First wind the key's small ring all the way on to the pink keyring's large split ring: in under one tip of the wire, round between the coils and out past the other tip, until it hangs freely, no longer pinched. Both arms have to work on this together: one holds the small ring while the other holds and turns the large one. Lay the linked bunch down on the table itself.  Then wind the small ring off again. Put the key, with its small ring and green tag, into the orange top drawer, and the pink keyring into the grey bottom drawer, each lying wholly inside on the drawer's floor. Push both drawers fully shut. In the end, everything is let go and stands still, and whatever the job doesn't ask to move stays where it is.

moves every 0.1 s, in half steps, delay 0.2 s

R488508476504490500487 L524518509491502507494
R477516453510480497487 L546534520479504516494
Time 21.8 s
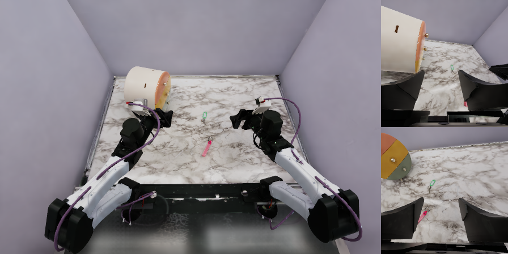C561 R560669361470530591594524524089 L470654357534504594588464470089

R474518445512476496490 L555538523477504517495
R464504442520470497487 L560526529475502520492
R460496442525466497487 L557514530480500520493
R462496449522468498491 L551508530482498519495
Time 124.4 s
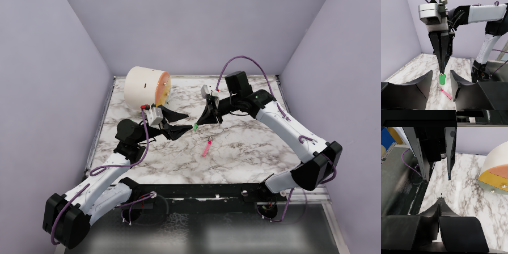C561 R508641334407532481482505598002 L499632330593479529530502405046

R552508515505534498499 L486560508475472555500
R552514520503534497499 L485554507476472553500
R554516521503534497499 L485556505476474551500
R554516521503534497499 L484558509476472551500
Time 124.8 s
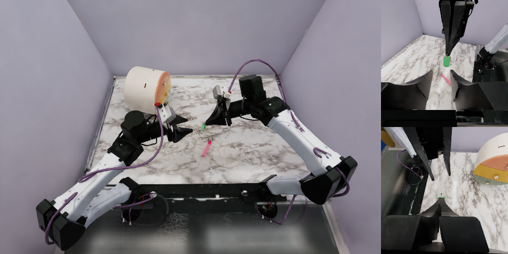C561 R516640333405531493493503600002 L500640330592507539539499408046

R555518519503534497499 L484558509475468548500
R555516519503534497499 L484550509479466545500
R555516519503534497499 L486542510479462539500
R555516519503536497499 L486538514480458535500
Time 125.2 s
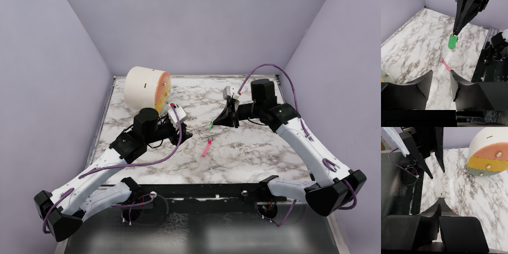C561 R524641334405532505506503600002 L500651330582534545549498413046

R555518519503536497499 L488536515477454532500
R555518519503534497499 L490532515479454528500
R556518521503534497499 L494530517476452525500
R556520521501534496499 L495530518476452523500
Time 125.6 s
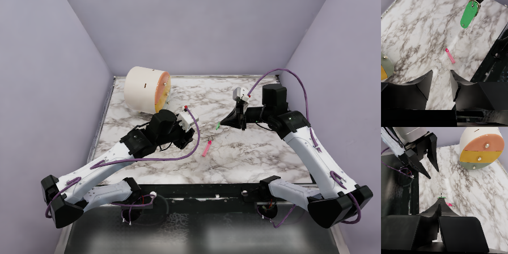C561 R532642335407532518520503598002 L500660330566556550561500421046

R557522519501534496499 L500530517474452522500
R558522518501534498499 L504530517473454520500
R558524518501534498499 L507530515472454517500
R558524516499534497499 L510532514472454517500
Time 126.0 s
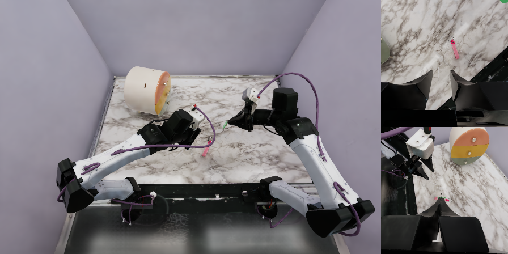C561 R539642336410532530533502595002 L501669332546572552574501433046

R541522516500526496499 L514534514470454516500
R527520514500520496499 L517534513468454516500
R514522509497512497499 L520538514470452512500
R511522511497512497499 L522540515470450510500
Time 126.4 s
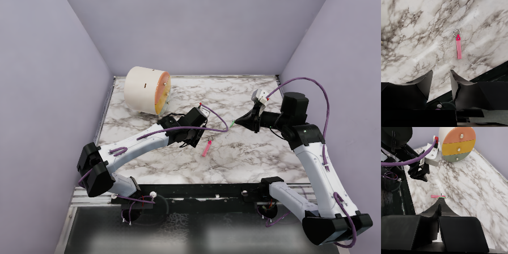C561 R546642337414531541543501590002 L504677334527584546585501448046

R512520509497510497499 L525540518471448508500
R512520509499510497499 L533542521471448508500
R510516508499508497499 L536542524470448506500
R507508509501506498499 L538542525468448505500
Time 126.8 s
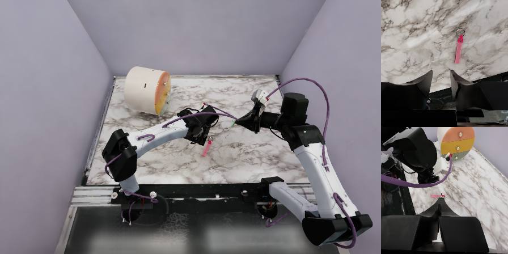C561 R547644338415532542545502589002 L509687336512592536594501465046

R503498508 L540542524467448502500
R502496505 L545540523465448502500
R501496503 L546536520466450500500
L541528516468456501500
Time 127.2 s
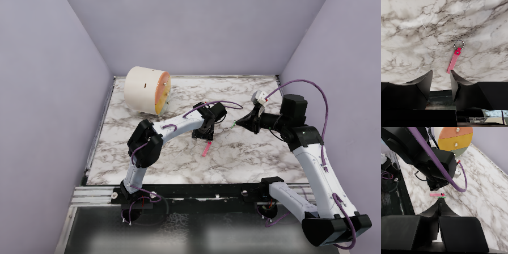C561 R548646338417533545548502588002 L517696342502597524599501486046

L531520508471462502500
L522510504474468501500
L515504499478472500500
L509498499482476502500
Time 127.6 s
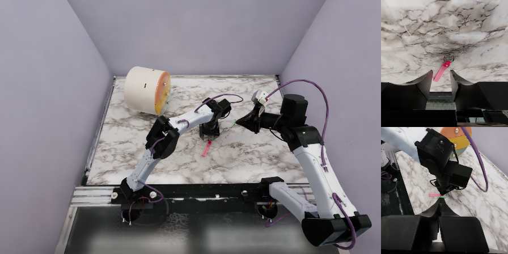C561 R548645339417533545548502588002 L526704347500599512600500504046

L507496498484480503500
L507496498486482503500
L503496497486484503500
L499498497488484504500
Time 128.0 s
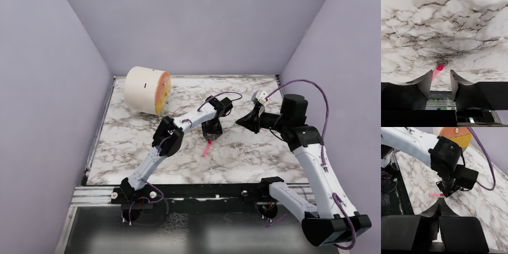C561 R548645339417533545548502588002 L530706349501600506599499512046

L498496499488484504500
L496494499490486503500
L495492496490488503500
L488490491492490503500
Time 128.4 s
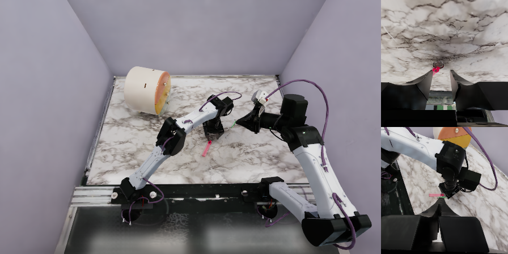C561 R548645339417533545548502588002 L532708350501600502599499517046

L489486494494492504500
L491486496494492504500
L491486496496494505500
L491490496497494503500
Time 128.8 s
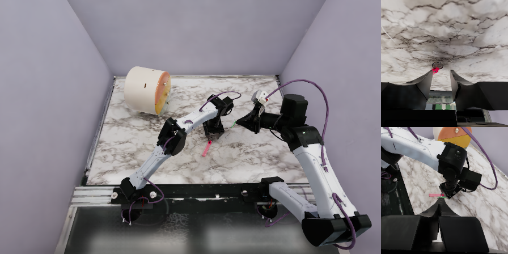C561 R548645339417533545548502588002 L532708350501600501598499519046

L488496493497496503500
L493498495
L495496496
L500490500
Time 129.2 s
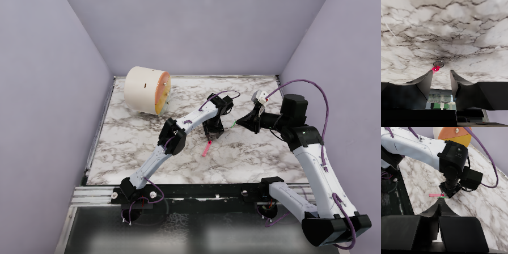C561 R548645339417533545548502588002 L531707350499600499598501521046

L502490501
L502490501
L504488501
L504488501
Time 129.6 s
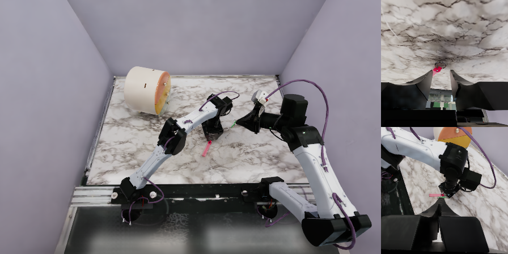C561 R548645339417533545548502588002 L530708349498600498598503522046

L505486504
L507486505
L507488505
L505496504
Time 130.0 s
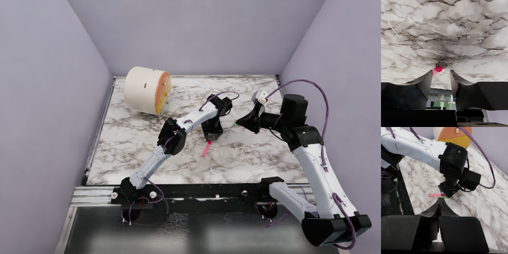C561 R548645339417533545548502588002 L530708349497600497598503522046

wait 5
L500512504
L498518506
L495524507
L492526503
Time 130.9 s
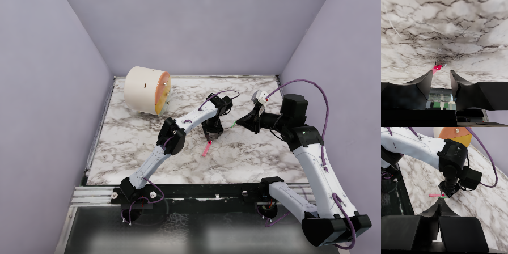C561 R548645339417533545548502588002 L530707350499600499598501522046

L489526500
L491522501
L492518499
L494516500
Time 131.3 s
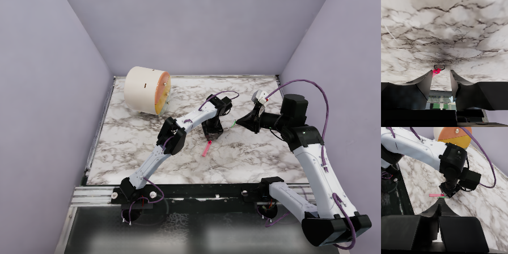C561 R548645339417533545548502588002 L530710350499600499598501522046

L494516500
L492516499
L491512496
L492506499
